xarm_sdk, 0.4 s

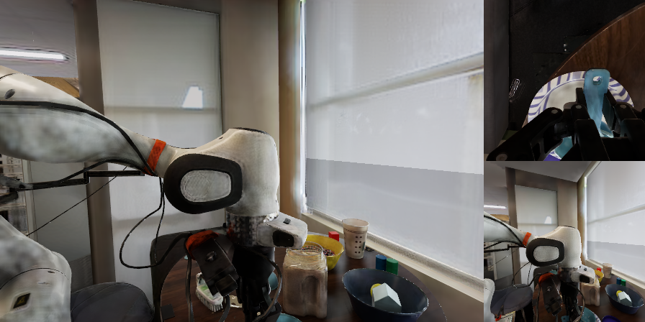R 350 -217 87, 0 0 -100, 5 100 0, 22. Camera 163 -554 410, 45 89 -7, 89 -45 -2
arm.set_servo_cartesian([349.7, -217.2, 87.0, 179.9, 0.2, 177.3])
arm.set_gripper_position(209)

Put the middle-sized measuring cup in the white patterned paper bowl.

arm.set_servo_cartesian([348.0, -219.5, 58.9, 179.8, 0.0, 177.1])
arm.set_gripper_position(0)
